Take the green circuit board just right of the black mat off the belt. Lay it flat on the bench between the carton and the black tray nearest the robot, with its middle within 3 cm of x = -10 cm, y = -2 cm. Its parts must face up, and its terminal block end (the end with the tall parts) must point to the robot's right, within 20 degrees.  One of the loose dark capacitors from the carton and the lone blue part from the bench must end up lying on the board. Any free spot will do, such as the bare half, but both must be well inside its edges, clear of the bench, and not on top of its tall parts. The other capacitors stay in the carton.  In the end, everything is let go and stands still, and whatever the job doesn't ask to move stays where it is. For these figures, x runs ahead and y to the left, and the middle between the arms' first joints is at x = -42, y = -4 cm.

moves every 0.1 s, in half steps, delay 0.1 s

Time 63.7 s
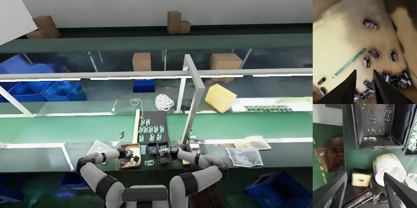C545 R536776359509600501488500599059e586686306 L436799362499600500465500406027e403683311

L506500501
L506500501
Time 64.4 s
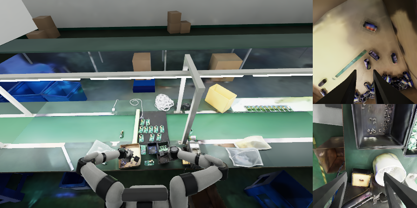C545 R536776359509600501488500599059e586686306 L437799362500600500464500407027e403684311

L501506492
L502510486
L501514487
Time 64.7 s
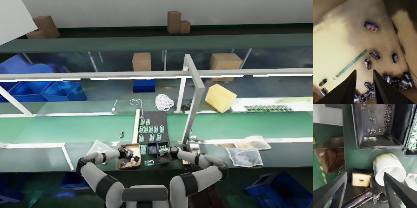C545 R536776359509600501488500599059e586686306 L437799362500600501464501407027e403684311

L500516490
L499516496
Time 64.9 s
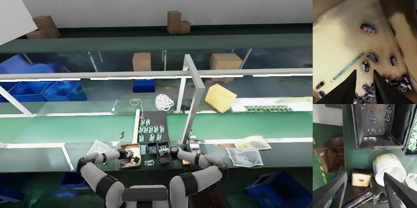C545 R536776359509600501488500599059e586686306 L437801361500600500464501407027e403684312

L499514498
L497510500
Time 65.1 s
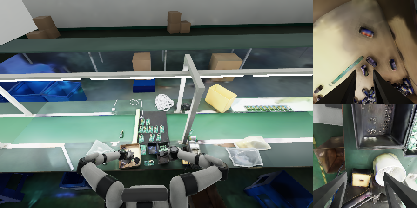C545 R536776359509600501488500599059e586686306 L438802360501600500463500407027e403685312

L500504500
L500502500500500500495
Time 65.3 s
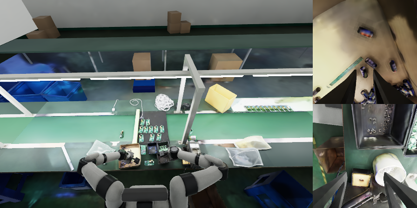C545 R536776359509600501488500599059e586686306 L438803360500600500463500407027e403686312

L498500501500500500495
L497500500500500500490
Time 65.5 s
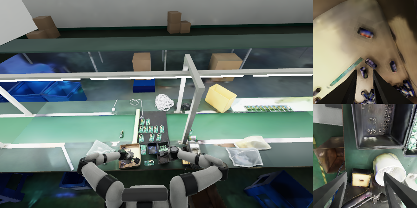C545 R536776359509600501488500599059e586686306 L438803360500600500463500407024e403686312

L497500500500500500490
L499500498500500500490
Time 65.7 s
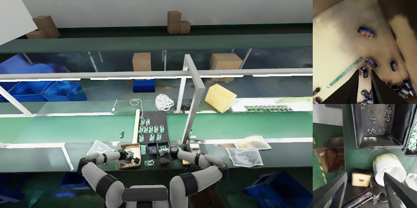C545 R536776359509600501488500599059e586686306 L437803360500600500463500407016e403686312

L499500498500500500493
L500500500500500500495
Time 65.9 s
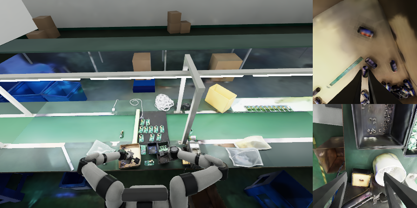C545 R536776359509600501488500599059e586686306 L437803360500600500463500407009e403686312

L500500500500500500495
L502500499500500500495
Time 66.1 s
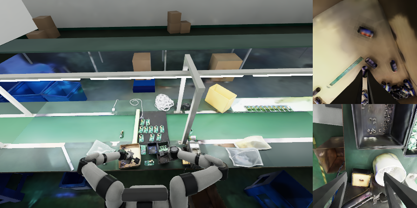C545 R536776359509600501488500599059e586686306 L437803360500600500463500407007e403686312

L500500500500500500495
L512482499500492500505
L525462497500486500500
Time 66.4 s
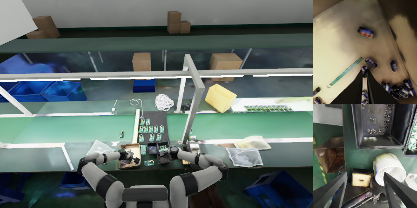C545 R536776359509600501488500599059e586686306 L437803360500600500464500407007e403686312

L546436492499476498500
L553418494500468500500
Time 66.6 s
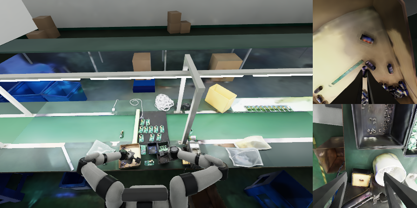C545 R536776359509600501488500599059e586686306 L441799359500600500470500405007e403684312

L555432495500464500500
L554456493500462500500
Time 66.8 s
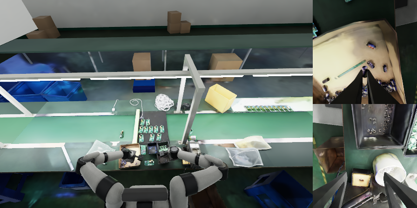C545 R536776359509600501488500599059e586686306 L447791359500600500482501402007e403681312

L555478490500462500500
L566488485496464498500
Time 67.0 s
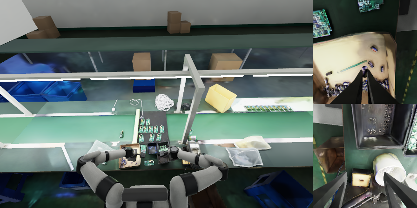C545 R536776359509600501488500599059e586686306 L451787359499600502496502400007e404681313

L569492483496466498500
L567494484499464498500
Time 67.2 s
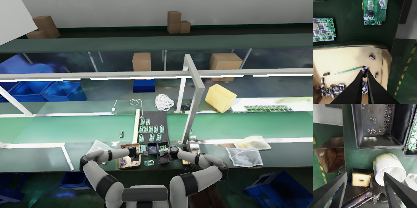C545 R536776359509600501488500599059e586686306 L457785358499600501510501401007e406685316

L565504481496464498500
L561516479496466498500
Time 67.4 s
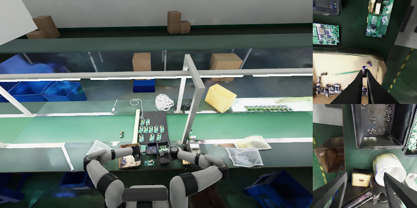C545 R536776359509600501488500599059e586686306 L463784358499600502524503403007e407692318

L558536478496470498500
L556550475493478497500
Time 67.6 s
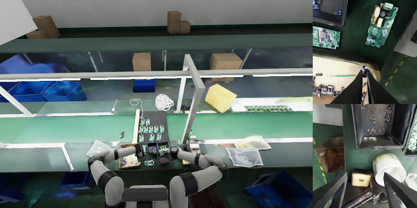C545 R536776359509600501488500599059e586686306 L468785358499600503536504407007e409703320

L547550473492484496500e533584501
L530530483496490498500e522534504
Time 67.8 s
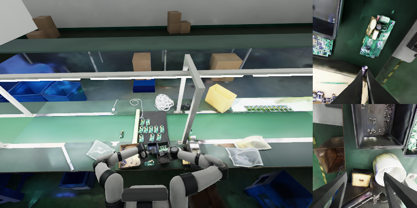C545 R536776359509600501488500599059e586686306 L473791356500600501542501409007e412713320

L521520495499492498500
L522518499499492498500
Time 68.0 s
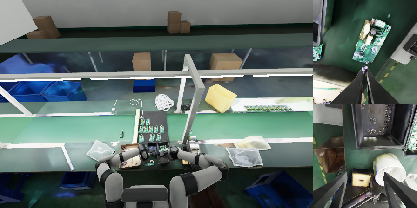C545 R536776359509600501488500599059e586686306 L474793355499600501545501411007e414717320

L523522494498492497500
L519520492499494498500e516556484
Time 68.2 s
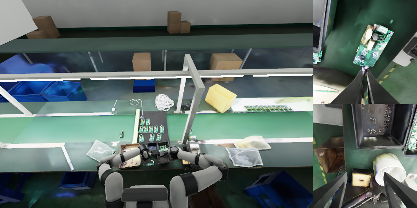C545 R536776359509600501488500599059e586686306 L476795355500600501548501412007e416721320

L513514493498494501500e515566477
L517516486496496498500e512538486
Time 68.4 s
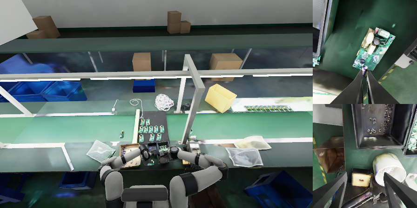C545 R536776359509600501488500599059e586686306 L477797355500600501550501414007e417726318

L516510488
L508508497
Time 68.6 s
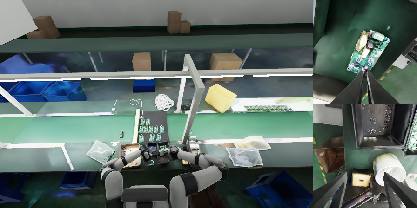C545 R536776359509600501488500599059e586686306 L478798354501600500551500414007e418730317

L504508499
L503510500
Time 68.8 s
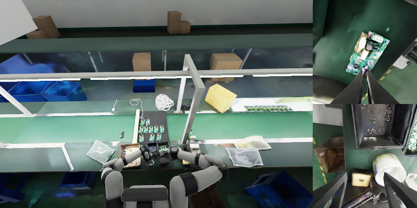C545 R536776359509600501488500599059e586686306 L479799354501600500551500414007e418730317

L503508500
L503504500
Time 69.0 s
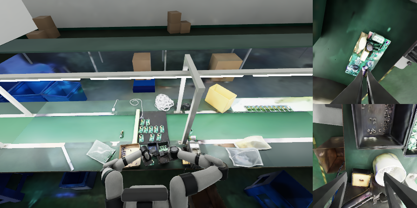C545 R536776359509600501488500599059e586686306 L478800354500600500551500414007e419731317

L504502499
hold
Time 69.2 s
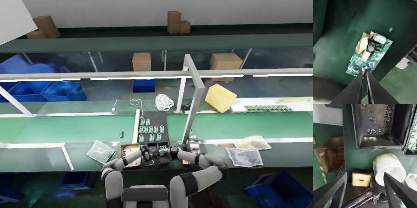C545 R536776359509600501488500599059e586686306 L478800354500600500551500414007e419731317

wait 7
L499502496
L498506494
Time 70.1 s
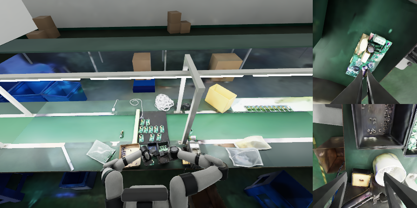C545 R536776359509600501488500599059e586686306 L479800354500600500551500414007e419731317

L498510494
L498512497e501512492
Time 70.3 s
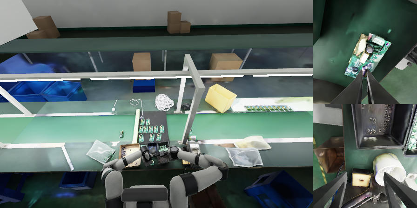C545 R536776359509600501488500599059e586686306 L479801354501600500551500414007e419731316

L496510498e503510493
L498508497
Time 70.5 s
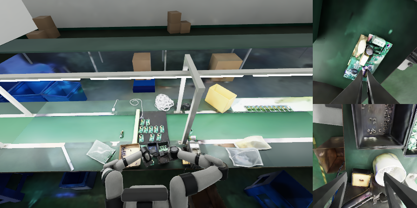C545 R536776359509600501488500599059e586686306 L479803354500600501551500414007e419732316

hold
hold
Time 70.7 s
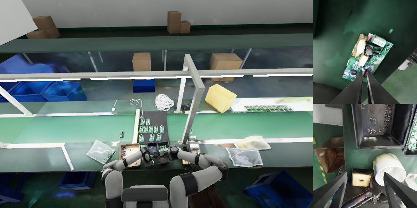C545 R536776359509600501488500599059e586686306 L479803353500600500551500414007e419732316

L499500498500498500514
L499500498500498500510
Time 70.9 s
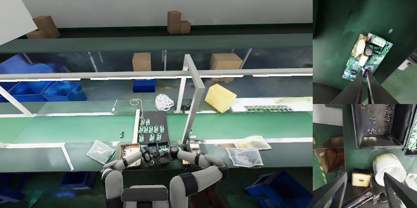C545 R536776359509600501488500599059e586686306 L479803353500600500551500414008e419733315

L500500500500500500506
hold
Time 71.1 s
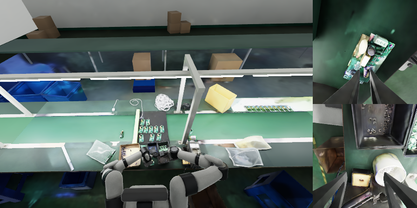C545 R536776359509600501488500599059e586686306 L479803354500600501552500415016e419733315

hold
hold
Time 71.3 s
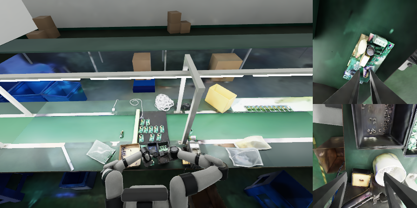C545 R536776359509600501488500599059e586686306 L479803353500600500552500414016e419733315

L500488500
L498476501
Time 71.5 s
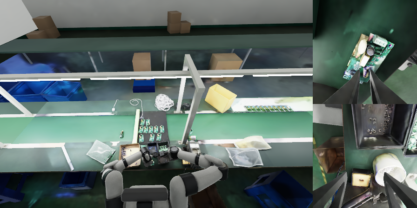C545 R536776359509600501488500599059e586686306 L479803353500600500552500414016e419733315

L498456504501514502500
L493442507504526502500
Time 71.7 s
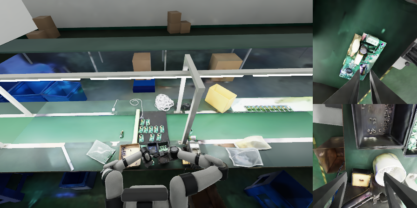C545 R536776359509600501488500599059e586686306 L480801352502600498550498413016e419731316

L493424510504534502500
L488414518506536501500
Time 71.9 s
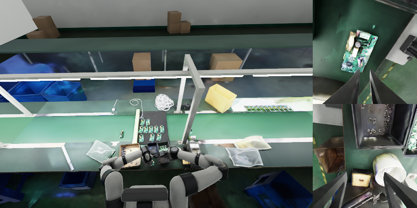C545 R536777359509600501488500599059e586686306 L480795350501600497540497408016e417722320

L491440521507522503500e493392525
L490472520507506503500e500450510
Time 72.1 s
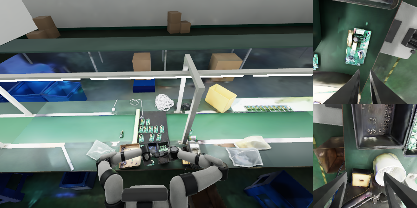C545 R536777359509600501488500599059e586686306 L480787352501600499529498404016e416710323

L493498507
L497502500
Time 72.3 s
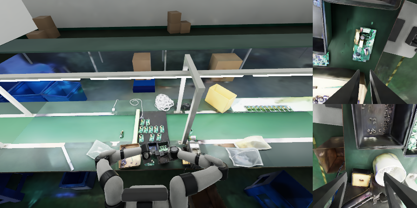C545 R536777359509600501488500599059e586686306 L479785353500600501527500404016e416705325

hold
hold
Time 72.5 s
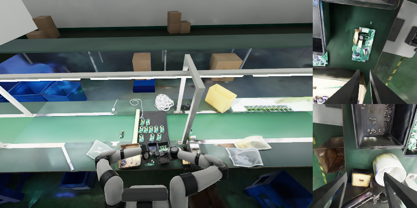C545 R536777359509600501488500599059e586686306 L479785353500600500527500404016e416705325

hold
hold
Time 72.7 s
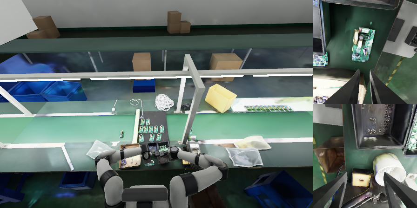C545 R536777359509600501488500599059e586686306 L479785353501600500527500404016e416705324

hold
hold
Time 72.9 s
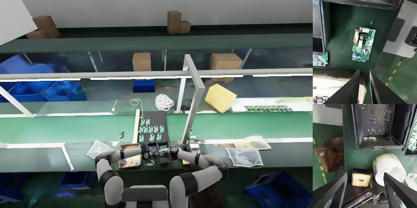C545 R536777359509600501488500599059e586686306 L479785353501600500528500404016e416705324

hold
hold
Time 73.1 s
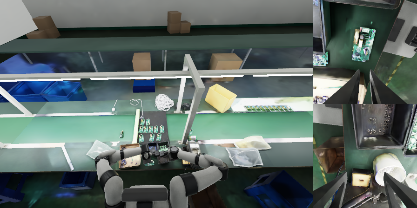C545 R536777359509600501488500599059e586686306 L479785353501600500528500404016e416705324

hold
hold
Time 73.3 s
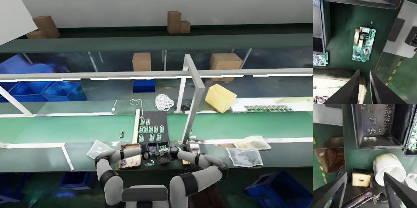C545 R536777359509600501488500599059e586686306 L479785353501600500528500404016e415705324

hold
hold
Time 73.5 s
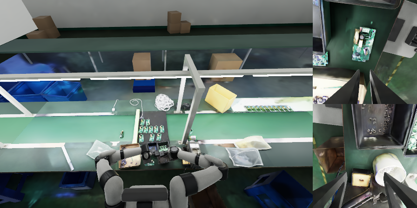C545 R536777359509600501488500599059e586686306 L479785353501600500528500404016e415705324

done
